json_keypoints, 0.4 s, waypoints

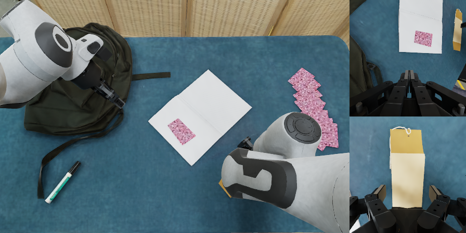R 314 -226 48, 0 1 -100, -76 -66 0, 74. L 449 183 157, -17 -50 -85, -59 -64 50, 1. Camera 131 3 834, 39 2 -92, 6 -100 0
{"right": {"points": [314.1, -226.8, 168.3, 349.2, -195.2, 48.4, 278.1, -256.9, 48.3]}, "left": {"points": [469.7, 243.7, 258.6, 442.5, 176.5, 162.4, 455.0, 190.0, 151.7]}}

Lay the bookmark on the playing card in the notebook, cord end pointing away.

{"right": {"points": [313.3, -226.0, 130.6, 348.5, -194.2, 10.8, 277.2, -256.0, 10.5]}, "left": {"points": [469.5, 243.6, 258.9, 442.6, 176.7, 162.4, 454.5, 189.7, 152.2]}}
